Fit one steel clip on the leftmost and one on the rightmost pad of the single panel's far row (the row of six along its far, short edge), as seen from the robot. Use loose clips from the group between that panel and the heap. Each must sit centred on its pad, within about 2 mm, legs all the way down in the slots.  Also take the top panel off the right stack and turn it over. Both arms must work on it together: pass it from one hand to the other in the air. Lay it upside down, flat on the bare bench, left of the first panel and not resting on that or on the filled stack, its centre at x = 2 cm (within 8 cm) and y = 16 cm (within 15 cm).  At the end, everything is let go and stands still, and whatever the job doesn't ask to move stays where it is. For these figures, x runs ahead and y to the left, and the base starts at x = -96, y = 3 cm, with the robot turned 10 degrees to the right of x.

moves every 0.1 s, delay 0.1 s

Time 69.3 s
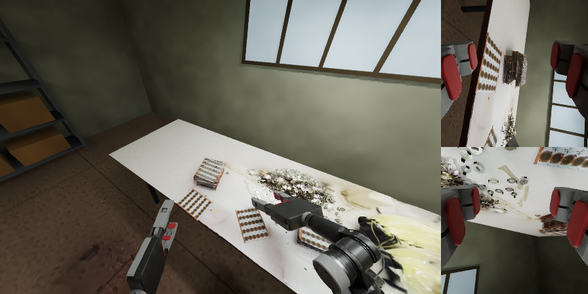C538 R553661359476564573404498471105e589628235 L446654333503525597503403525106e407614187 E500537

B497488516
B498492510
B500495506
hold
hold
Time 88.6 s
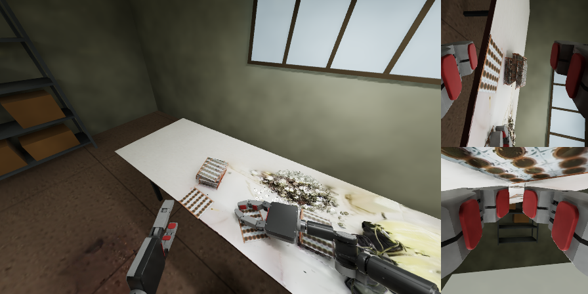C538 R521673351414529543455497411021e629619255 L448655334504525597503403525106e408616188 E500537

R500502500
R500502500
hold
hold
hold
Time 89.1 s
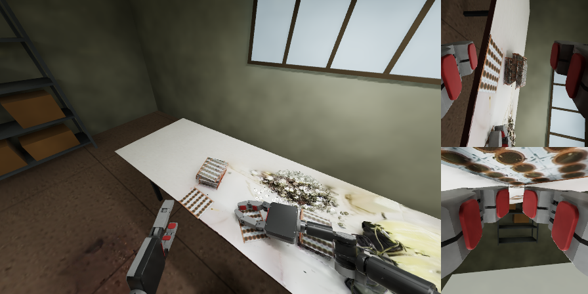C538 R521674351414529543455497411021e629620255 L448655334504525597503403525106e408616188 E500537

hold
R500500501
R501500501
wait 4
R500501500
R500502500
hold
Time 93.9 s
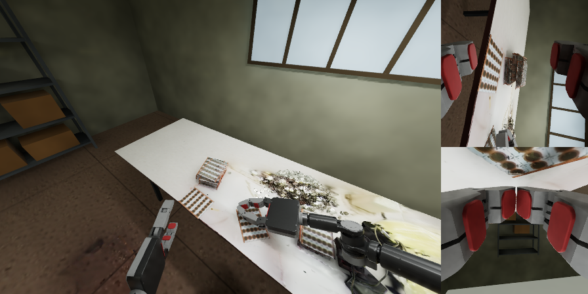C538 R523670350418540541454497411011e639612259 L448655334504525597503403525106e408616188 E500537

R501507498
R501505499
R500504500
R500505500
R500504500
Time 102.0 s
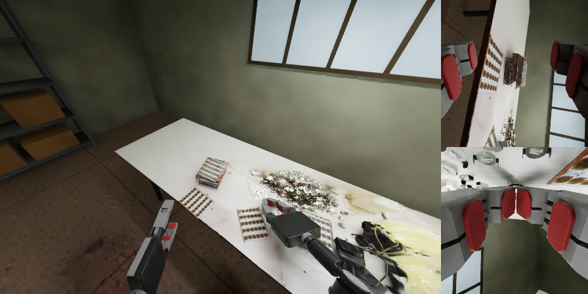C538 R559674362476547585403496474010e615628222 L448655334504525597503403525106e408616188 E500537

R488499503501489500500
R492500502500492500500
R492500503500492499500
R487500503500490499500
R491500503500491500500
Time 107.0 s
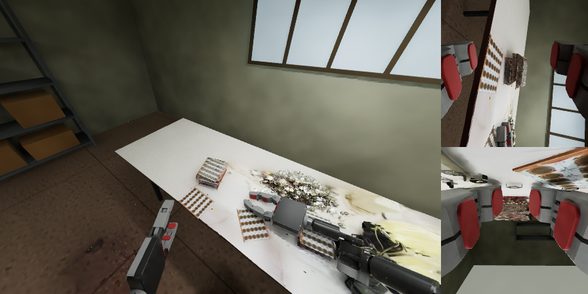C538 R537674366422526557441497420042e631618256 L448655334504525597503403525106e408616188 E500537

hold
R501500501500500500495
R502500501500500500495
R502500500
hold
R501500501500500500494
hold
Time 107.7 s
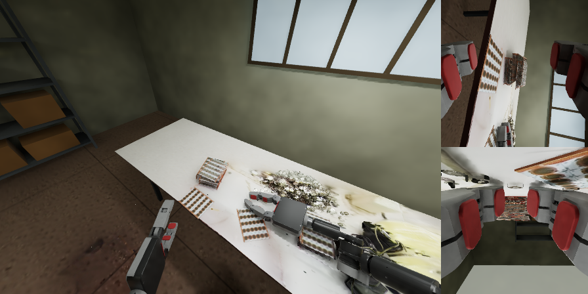C538 R537675366422526557441497420033e631618256 L448655334504525597503403525106e408616188 E500537

hold
hold
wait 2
R501500500500500500494
R501501499500500500494
hold
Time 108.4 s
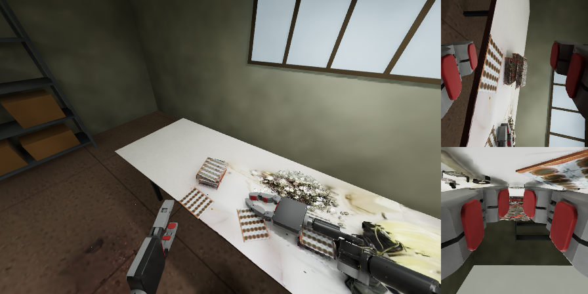C538 R537675366422526557441497420025e631618256 L448655334504525597503403525106e408616188 E500537

hold
R500499500500500500496
hold
hold
hold
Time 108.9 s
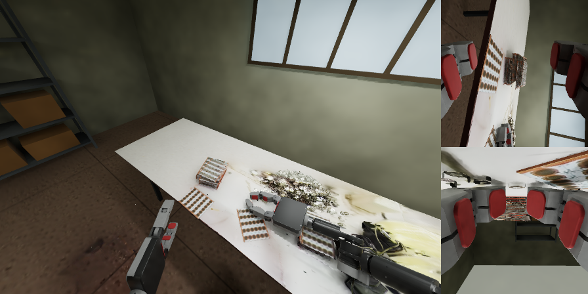C538 R537675366422526557441497420021e631618256 L448655334504525597503403525106e408616188 E500537

hold
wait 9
R500494500
R500488500
R500486500
R500492500
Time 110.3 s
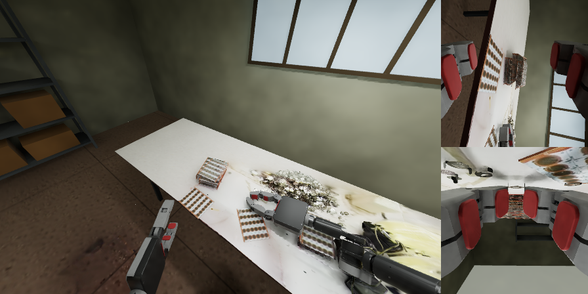C538 R538671366422526557440497420021e633617256 L448655334504525597503403525106e408616188 E500537

hold
hold
hold
R502501493500497500500e504496502
R509502477500491499500e517485509
R521504466499487497500e526474514
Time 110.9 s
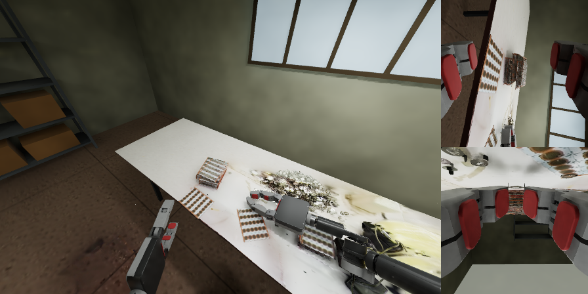C538 R538670363420525554444497417021e635615256 L448655334504525597503403525106e408616188 E500537

R523504473498489497500e522477512
R513502490499495498500e509489506
R503500499
hold
hold
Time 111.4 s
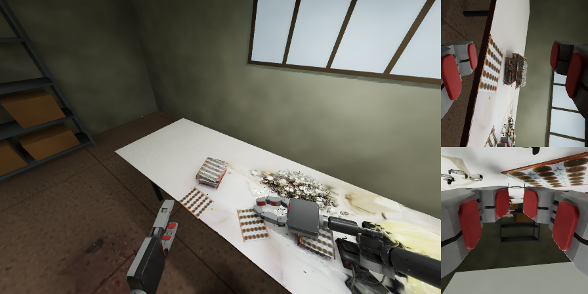C538 R544671355415529543454497411021e642608260 L448655334504525597503403525106e408616188 E500537

hold
R501501500
R501502500
R501502500
R501502500
R501503500
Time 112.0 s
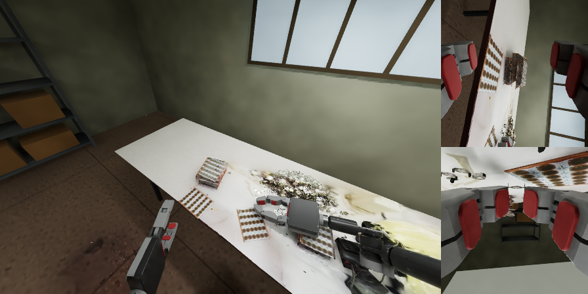C538 R545671356415528544454497411021e642608260 L448655334504525597503403525106e408616188 E500537

R501503500
R500500500500500500500
R500500500500500500500
R500503495
R499498498
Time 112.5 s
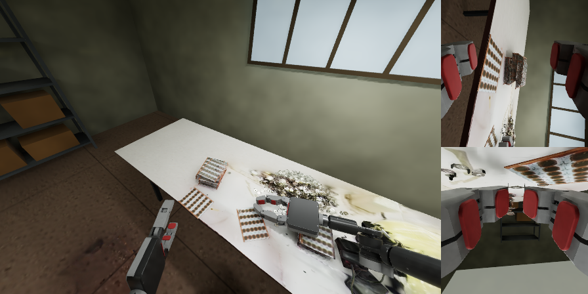C538 R544671356415528544454497411021e642608261 L448655334504525597503403525106e408616188 E500537

R499498500
hold
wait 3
R500498501e502498501
R498496502e505493505
R497496503501500499500e508488509
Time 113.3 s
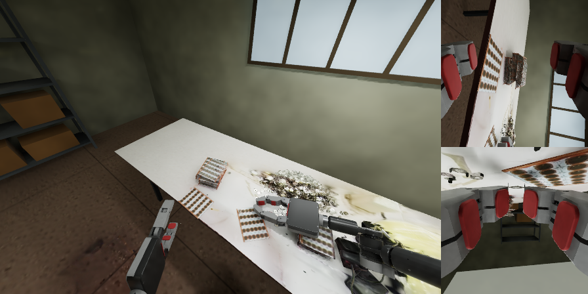C538 R544671355415529544454497411021e643607261 L448655334504525597503403525106e408616188 E500537

R498498501e509484512
R501503499498500498500e509483511
R504509497497501497500e508485509
R504507497e505490505
R502503498e502496502
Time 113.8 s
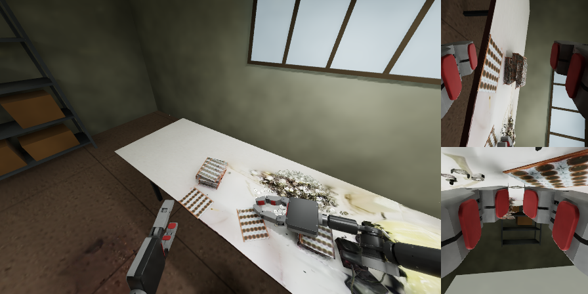C538 R544672355416532544453497412021e646601265 L448655334504525597503403525106e408616188 E500537

hold
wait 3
R500501500
R499502500
R499502500
R499502500
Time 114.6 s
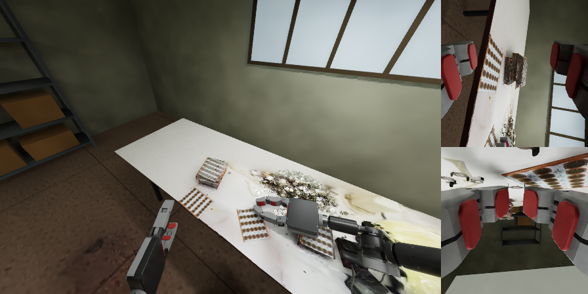C538 R544672355416532544453497412021e647600266 L448655334504525597503403525106e408616188 E500537

R500502501e497509493
R500502500e496511491
R500503500
R499503500
R500502500
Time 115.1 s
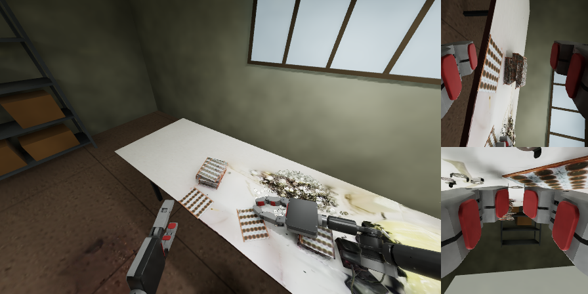C538 R544673355416532544453497412021e645603264 L448655334504525597503403525106e408616188 E500537

hold
Re498505496
Re498505496
hold
hold
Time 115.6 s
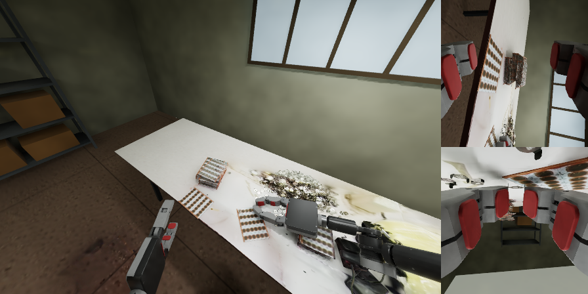C538 R544673355416532544453497412021e645604263 L448655334504525597503403525106e408616188 E500537

hold
hold
hold
hold
hold
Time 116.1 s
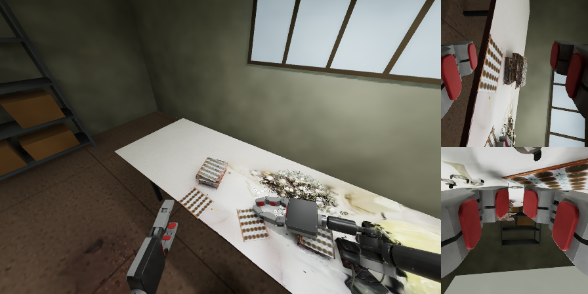C538 R544673355416532544453497412021e645604263 L448655334504525597503403525106e408616188 E500537

R499501500
R499502499
R499502499
hold
hold
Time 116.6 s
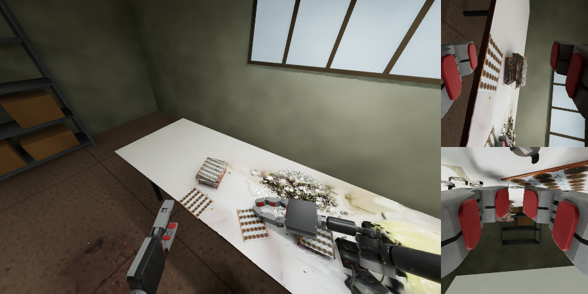C538 R544674355416532544453497412021e644605263 L448655334504525597503403525106e408616188 E500537

hold
hold
R500502500
R501503500
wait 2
R500500500499500500507
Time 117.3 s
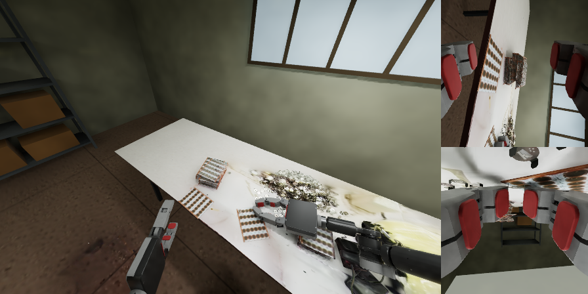C538 R544674355416531544453497412021e644605263 L448655334504525597503403525106e408616188 E500537

R500499500499500500507
R500498500500500500509e498505494
R500498500500500500506e498506493
R500498500
R500497500
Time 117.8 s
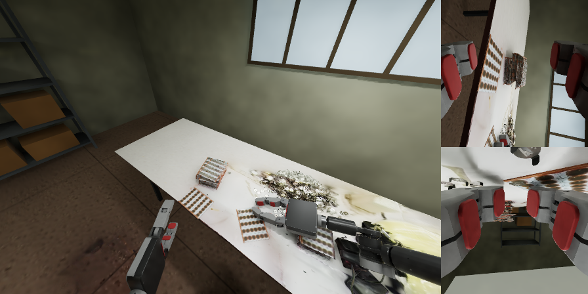C538 R544674355416532544453497412034e644606262 L448655334504525597503403525106e408616188 E500537

R500495500
R500492500
R503490499498500495476
R507489498496500491477
R506492497497500494500
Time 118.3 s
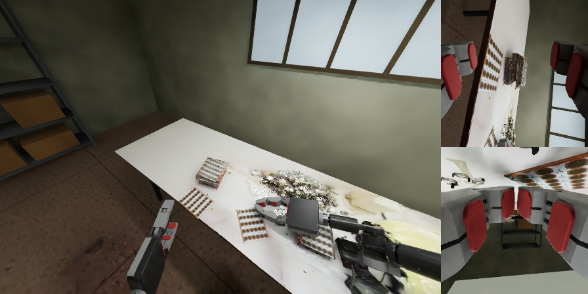C538 R545671355418537543452497412011e647603261 L448655334504525597503403525106e408616188 E500537

R502496499
hold
hold
hold
hold
hold
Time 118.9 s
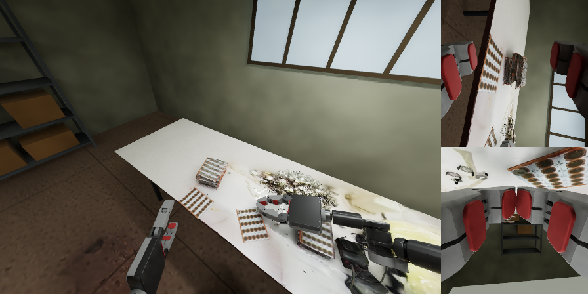C538 R546670355419540543452497412011e651598261 L448655334504525597503403525106e408616188 E500537

hold
R503495498499500498500
R506490496498500496500
R508488496498499495500
R508489497498499495500
R507491498498500496500
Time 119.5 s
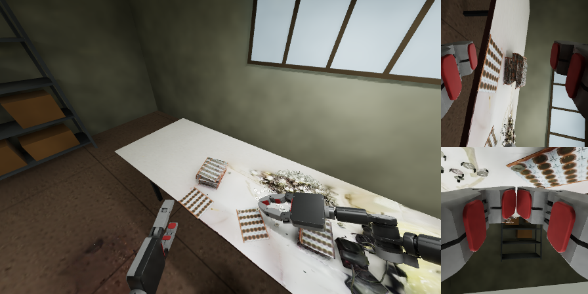C538 R549665353422547541453497412011e655590262 L448655334504525597503403525106e408616188 E500537

R508492496498500497540e507488497
R510492495498500496540e508487496
R511493495499500495540
R511493495498500495540
R510493495498500496539
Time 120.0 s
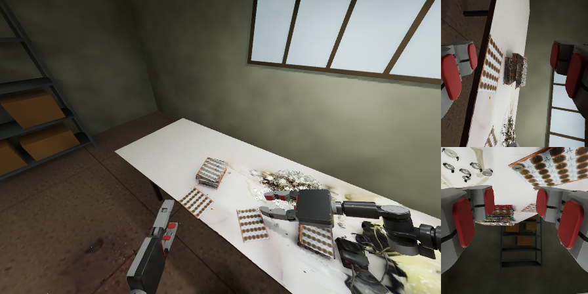C538 R553662351425553539452497412075e659583262 L448655334504525597503403525106e408616188 E500537

R506495498500500498521
R501499500500500500506
hold
hold
hold
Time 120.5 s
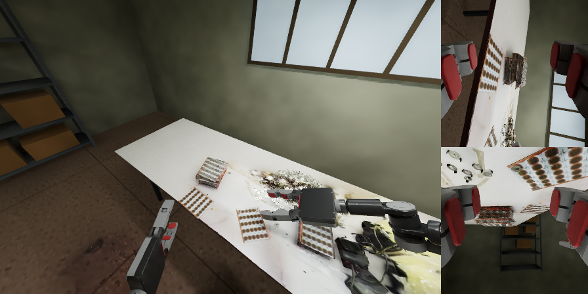C538 R555660349426555538452497412105e660578263 L448655334504525597503403525106e408616188 E500537

hold
hold
hold
hold
hold
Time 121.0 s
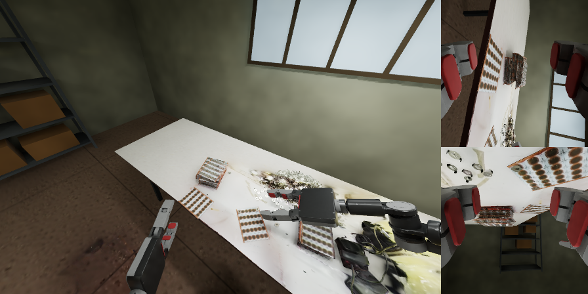C538 R555660349426555538452497412105e660578263 L448655334504525597503403525106e408616188 E500537

hold
hold
hold
hold
hold
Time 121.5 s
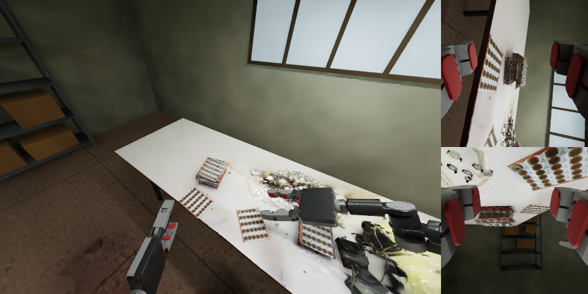C538 R555660350426555538452497412105e660578263 L448655334504525597503403525106e408616188 E500537

hold
hold
hold
hold
hold
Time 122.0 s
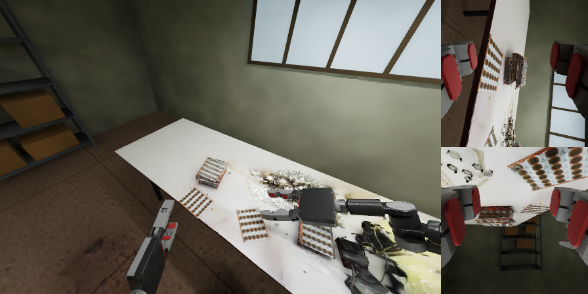C538 R555660350426555538452497412105e660578263 L448655334504525597503403525106e408616188 E500537

done
